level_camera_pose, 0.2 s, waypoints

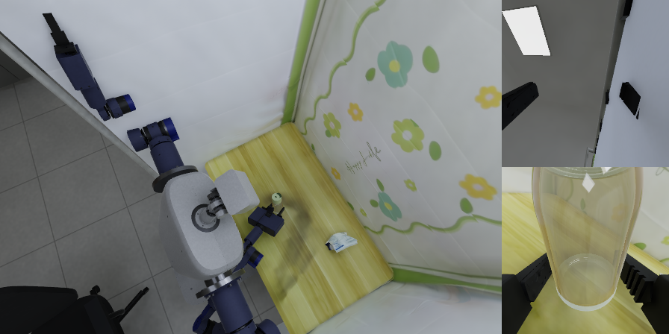R 132 1307 238, 58 42 70, 82 -33 -47, 55. L -422 412 489, 5 -95 30, 48 -24 -84, 82. Camera 1429, 0 95 33, 100 0 0
R533827309558542570582467453055 L394603372505405530548476416082

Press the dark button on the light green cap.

R533827309558541571582467452014 L427598357533407516566511426082
